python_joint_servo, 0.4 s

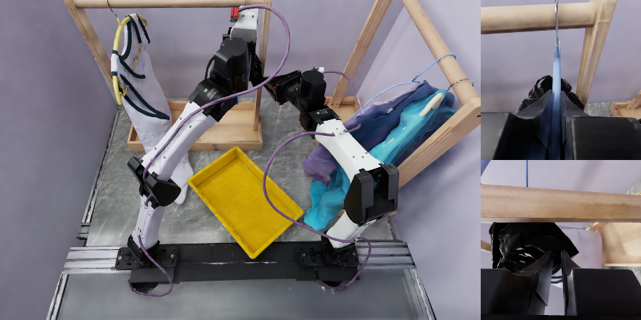R joints 17 95 81 4 -9 78, 484 -95 356, 89 44 -15, -6 -22 -97, 12. L joints -46 120 145 -19 -38 4, 473 -15 504, 99 -11 9, -11 -99 -1, 11. Camera -176 7 952, 52 -2 -86, -2 -100 1
right.servo_j([0.290, 1.650, 1.418, 0.065, -0.155, 1.366])
right.gripper.move(0.012)
left.servo_j([-0.803, 2.103, 2.527, -0.327, -0.669, 0.067])
left.gripper.move(0.011)

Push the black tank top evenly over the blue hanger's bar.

right.servo_j([0.319, 1.679, 1.413, 0.091, -0.119, 1.380])
left.servo_j([-0.803, 2.103, 2.527, -0.325, -0.664, 0.067])
left.gripper.move(0.000)
